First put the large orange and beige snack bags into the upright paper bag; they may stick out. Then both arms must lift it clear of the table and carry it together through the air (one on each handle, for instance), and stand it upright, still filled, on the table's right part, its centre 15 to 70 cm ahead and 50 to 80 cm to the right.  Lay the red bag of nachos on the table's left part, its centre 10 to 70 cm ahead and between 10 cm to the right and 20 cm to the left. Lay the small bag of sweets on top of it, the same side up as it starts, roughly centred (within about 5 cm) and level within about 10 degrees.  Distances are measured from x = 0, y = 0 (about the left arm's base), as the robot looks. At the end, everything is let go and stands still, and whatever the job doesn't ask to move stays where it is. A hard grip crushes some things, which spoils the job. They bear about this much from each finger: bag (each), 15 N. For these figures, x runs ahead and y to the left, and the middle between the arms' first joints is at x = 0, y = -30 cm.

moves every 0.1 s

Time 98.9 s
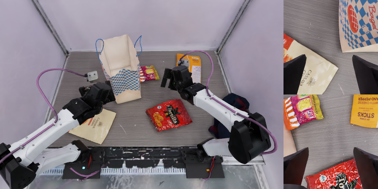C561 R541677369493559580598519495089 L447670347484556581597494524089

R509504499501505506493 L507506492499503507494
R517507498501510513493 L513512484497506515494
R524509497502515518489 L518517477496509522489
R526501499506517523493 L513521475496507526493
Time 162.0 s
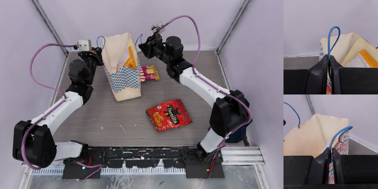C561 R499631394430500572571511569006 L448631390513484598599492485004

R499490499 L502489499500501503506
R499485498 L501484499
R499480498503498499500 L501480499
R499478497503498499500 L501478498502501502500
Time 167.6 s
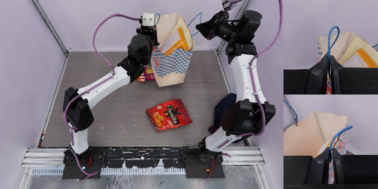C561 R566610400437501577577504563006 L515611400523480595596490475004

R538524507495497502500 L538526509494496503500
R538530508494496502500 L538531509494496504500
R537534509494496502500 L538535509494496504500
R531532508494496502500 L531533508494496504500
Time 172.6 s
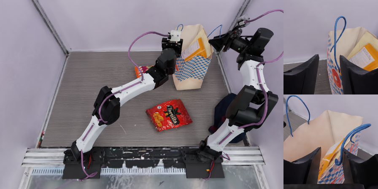C561 R589632403435503576576508565040 L539633403521485597597492478039

R510499488 L494505471
R514498482 L491506458
R510498482 L489484460502500497500
R508493478 L489462455502502490500
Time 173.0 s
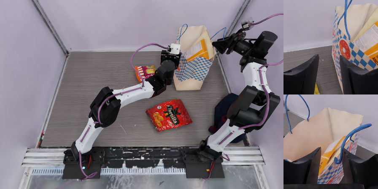C561 R595634401437504577577510563040 L539647395523493597597498476039

R506490475501497499500 L484456454499502486500
R509490474501497498500 L479466453495502486500
R511491473501497498500 L480479452491503485500
R513493472 L482493453488505486500
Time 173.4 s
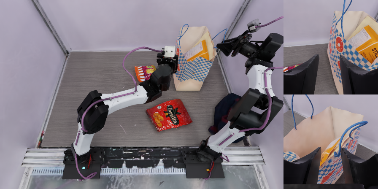C561 R598632395436503577576508564040 L534641382526494596595485473039

R512496473 L483507454485505488500
R506499479 L482515456484506490500
R501500486 L482517457484506490500
R496500492 L481519456484506490500
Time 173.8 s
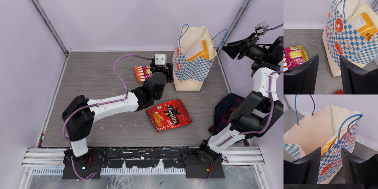C561 R602631390435503576576507564040 L529647370531505595592473472039

R496500494 L486511466488505492500
R496500495 L487512467488505491500
R496499495 L487515466488506491500
R497499496 L483523461486507491500
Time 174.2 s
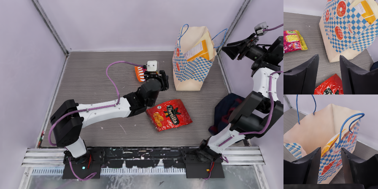C561 R602631390435503576576508565040 L525653361536514592588462472039

R498499497 L486516467489506493500
R499500498 L486513468489506492500
L486515468488506491500
L482524464486506491500
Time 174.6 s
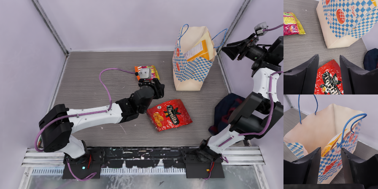C561 R601631389434504575575508565040 L520660352542522588583453471039

L486519469488505493500
L487519470488505492505
L487521469488506492505
L483528465486507491500
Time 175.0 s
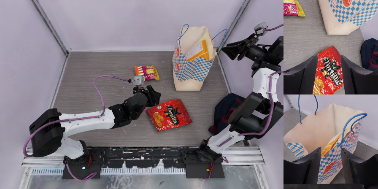C561 R601631389434504575575508565040 L515668344548529583579444474044

L487519472489506493500
L489516473489506491500
L489517472488506490500
L485525469486506489500
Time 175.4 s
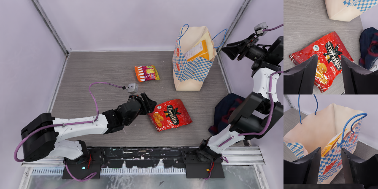C561 R601631389434504575575508565040 L511676336554537576574436478044

L484527468485507488500
L487524469485507486500
L490519473487506486500
L490518476485506484500
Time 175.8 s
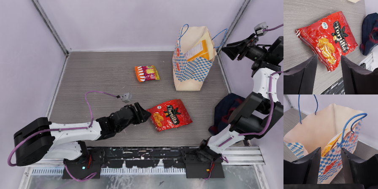C561 R601631389434504575575508565040 L505688326562544565567428485044

L491519476484507482500
L493512481487506484500
L495513480486507483500
L499510480485507481500
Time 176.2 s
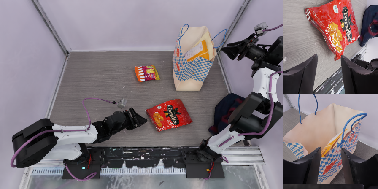C561 R601631389434504575575508565040 L500696320569546555558419495044

L499513482483508479500
L499517482481509479500
L506507488483509477500
L511496492485509475500
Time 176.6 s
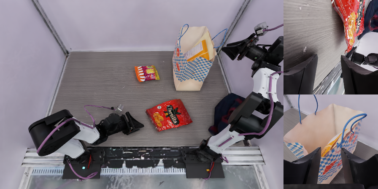C561 R601631389434504575575507565040 L497707316577548542547413513044

L518489498493507479500
L519491500498505485500
L523493503502504490500
L527495508502502494500
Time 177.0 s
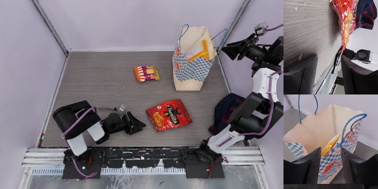C561 R601631389434504575575507565040 L502707316584539536536408517044

L532497512503502496500
L532499512502501498500
L530499514
L527499513
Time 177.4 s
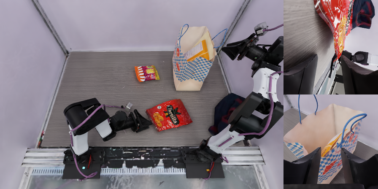C561 R601631389434504575575507565040 L511707319587536534533407515044

L523499512
L516501508
L513503507
L512504506
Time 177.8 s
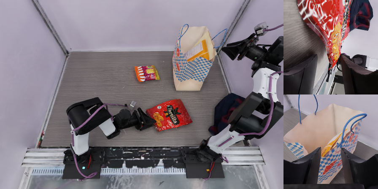C561 R601631389434504575575507565040 L515706321587535535532406515044

L513503506
L513502506
L512502506
L512502506
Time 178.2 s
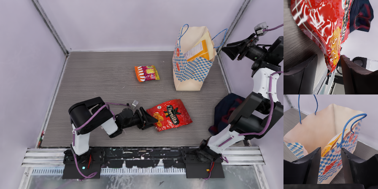C561 R601631389434504575575507565040 L518707323587536535532407515044

L512501506
L509501504
L507501503
L505501502
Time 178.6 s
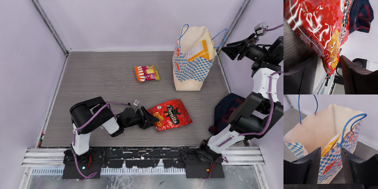C561 R601631389434504575575507565040 L520707323587536535533407515044

L504501502
L505500502
L505500502
L504500502
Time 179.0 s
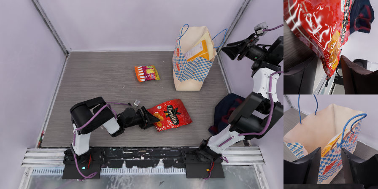C561 R601631389434504575575507565040 L520707324586536535533407515044

L502500502
hold
hold
hold
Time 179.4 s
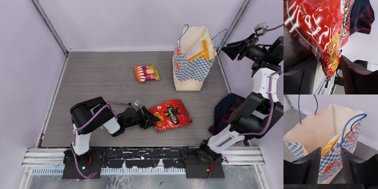C561 R601631389434504575575507565040 L521707324586537535533407516044

hold
L500500500501500500495
L500500500501500500495
L499500500501500500492
L499500499501500500492
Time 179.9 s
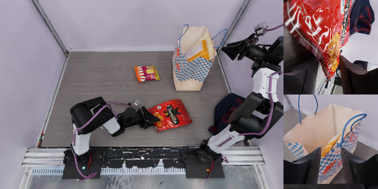C561 R601631389434504575575507565040 L521707324586537536533407516039

L499500499500501500492
L498500498500501500492
L498501498500501500492
L498501499500500500492
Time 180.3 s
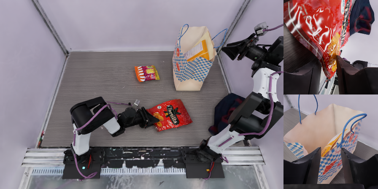C561 R601631389434504575575507565040 L521707324586537536533407516025

L497502499501500500492
L496504498501500500492
L496504498500500500492
L496503497500501500492
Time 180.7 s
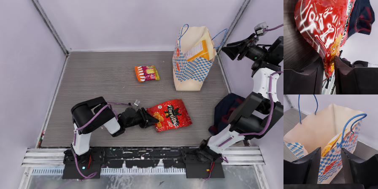C561 R601631389434504575575507565040 L521708324586537536533407515017

L496502497500501500492
L496502497500501500493
L496500498500500500494
L495497498500500500495
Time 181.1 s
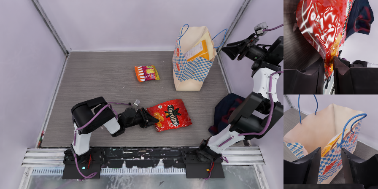C561 R601631389434504575575507565040 L521707324586536536533407515014

L496487498501500499495
L495478498501500497506
L496465498503500495500
L497454499504500492500
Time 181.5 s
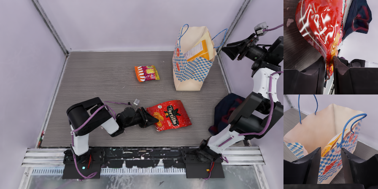C561 R601631389434504575575507565040 L520703324586535536532406514013

L498447499505500489500
L498445499505500487500
L498461498503500490500
L498476498501501493500
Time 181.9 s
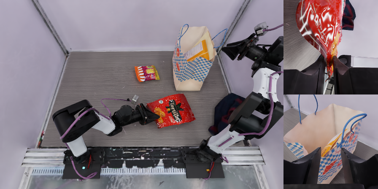C561 R601631389434504575575507565040 L521691324589524538523403508013

L498488497499501496500
L498491497499501496500
L498491497499501496500
L498491497499501496500
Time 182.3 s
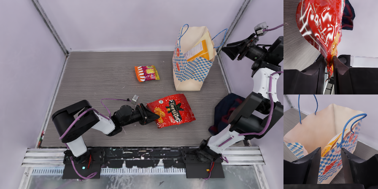C561 R601631389434504575575507565040 L520691324589525538523403509013

L498490497499501496500
L499489499501500496500
L500488501502500496500
L501490502502500497500
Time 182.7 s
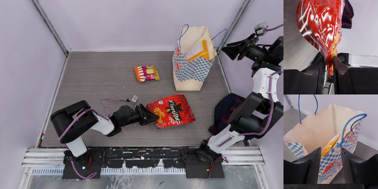C561 R601631389434504575575507565040 L520690323590524537521403510013

L501494502
L500497502
L500499502
hold
